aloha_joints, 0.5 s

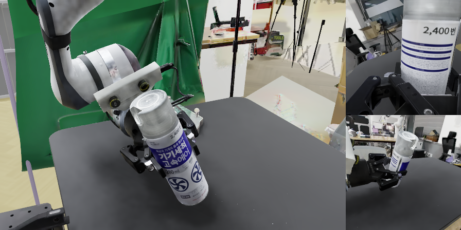R joints 44 49 10 -105 -51 65 5, 377 166 157, 11 -99 2, -92 -11 -37, 61. Camera 220 -231 442, 31 84 -43, 94 -35 0
[0.767, 0.848, 0.182, -1.825, -0.882, 1.139, 0.091, 0.70]

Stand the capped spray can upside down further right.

[0.684, 0.786, 0.076, -1.912, -0.953, 1.249, 0.275, 0.25]
